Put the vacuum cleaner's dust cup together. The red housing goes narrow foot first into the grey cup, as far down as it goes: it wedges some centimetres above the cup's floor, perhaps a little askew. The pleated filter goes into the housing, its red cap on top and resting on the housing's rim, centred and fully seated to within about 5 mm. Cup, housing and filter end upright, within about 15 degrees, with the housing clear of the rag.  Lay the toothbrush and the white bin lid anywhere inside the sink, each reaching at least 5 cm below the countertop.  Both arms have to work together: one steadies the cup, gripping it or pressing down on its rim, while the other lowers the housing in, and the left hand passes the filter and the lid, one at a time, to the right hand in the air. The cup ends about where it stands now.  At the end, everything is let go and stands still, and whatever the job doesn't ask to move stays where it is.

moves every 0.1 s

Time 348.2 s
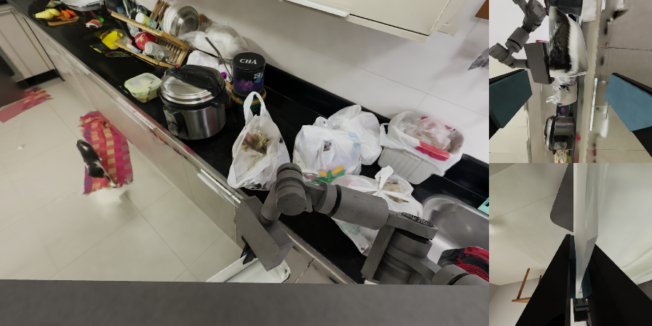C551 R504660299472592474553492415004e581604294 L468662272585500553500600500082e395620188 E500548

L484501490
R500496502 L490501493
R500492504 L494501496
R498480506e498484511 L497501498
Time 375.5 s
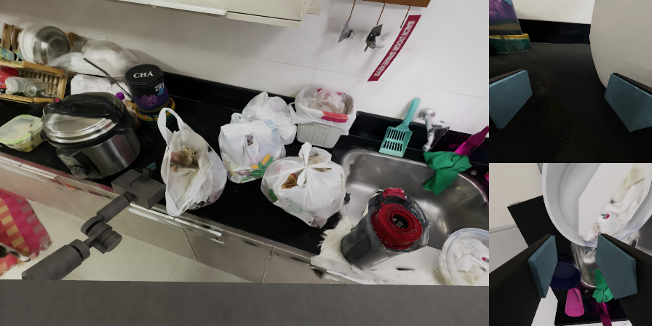C550 R689626296500600500415500552040e673566237 L427671385544522587589500455082e385631264 E500548

hold
hold
hold
L496500498
L492499496
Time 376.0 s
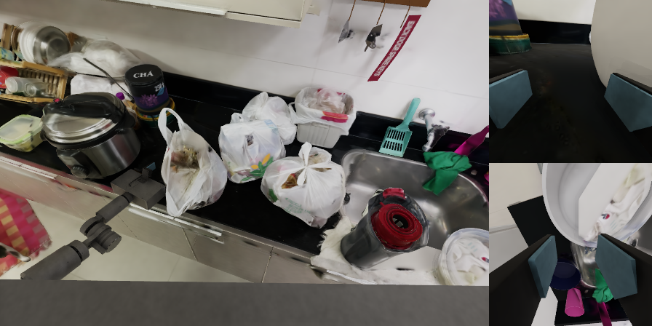C550 R689626296500600500415500552040e673566237 L427671384544522587589500454082e384631263 E500548

L484498493
L479497490
L478497482
L478496476500499501500
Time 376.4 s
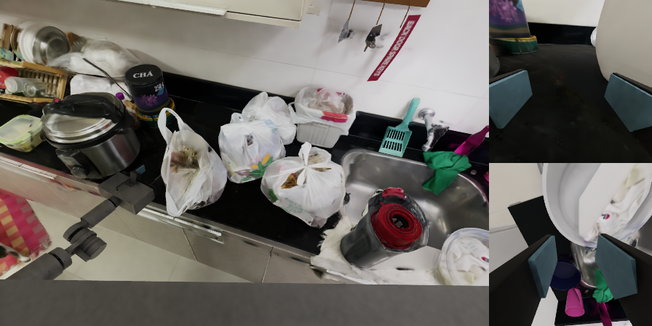C550 R689626296500600500415500552040e673566237 L418669378544522587589500455082e376630256 E500548

L475495467
L473494460
L474496460501500500500
L475496462
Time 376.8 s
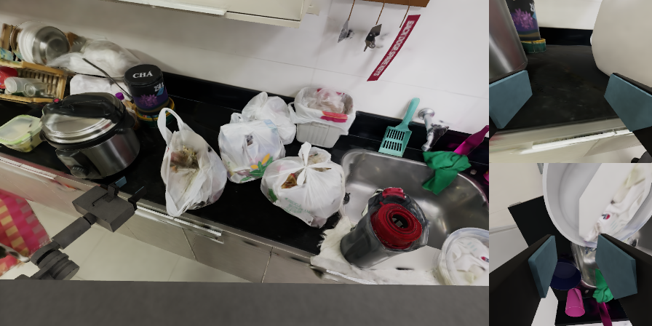C550 R689626296500600500415500552040e673566237 L407666362543521588589501455082e367628240 E500548

L478496467
L482497472
L486499478
L489499483
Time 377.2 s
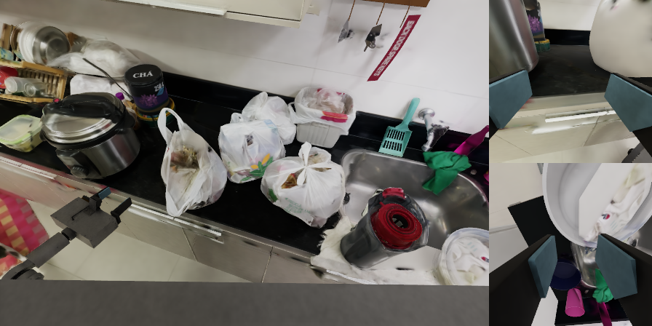C550 R689626296500600500415500552040e673566237 L400664351543521587589501455082e361624230 E500548

L492499489
L495499493
L498500497
hold
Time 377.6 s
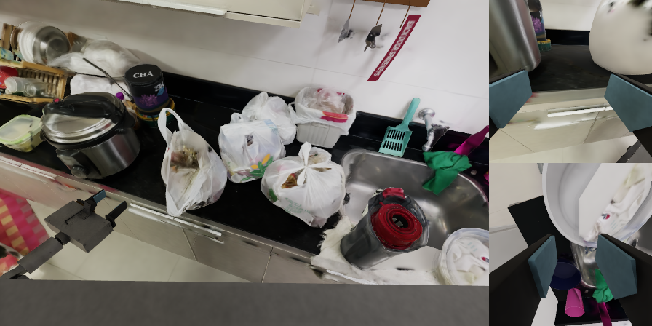C550 R689626296500600500415500552040e673566237 L398664349543521587589501455082e360623227 E500548

hold
hold
hold
hold
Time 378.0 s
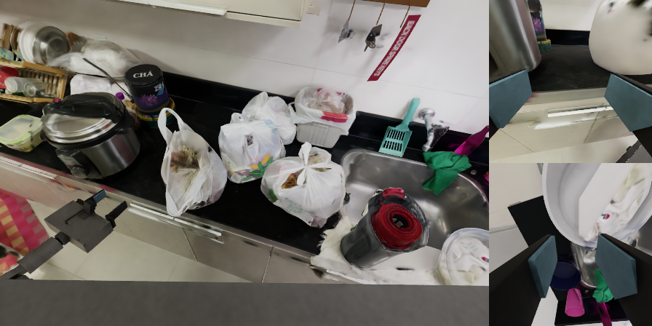C550 R689626296500600500415500552040e673566237 L398664349543521587589501455082e360623227 E500548

hold
hold
hold
hold
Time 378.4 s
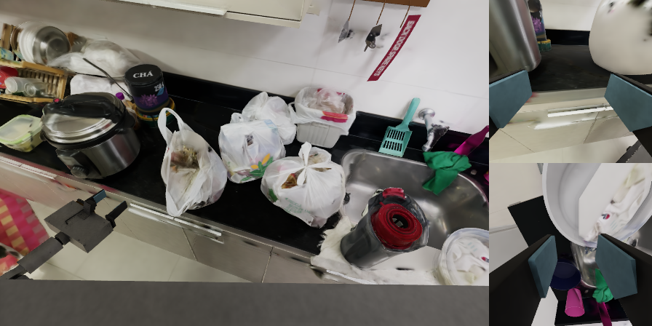C550 R689626296500600500415500552040e673566237 L398664349543521587589501455082e360623227 E500548

hold
hold
hold
hold
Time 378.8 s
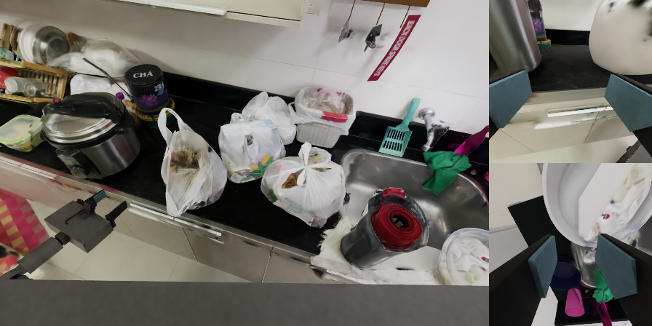C550 R689626296500600500415500552040e673566237 L398664349543521587589501455082e360623227 E500548

done
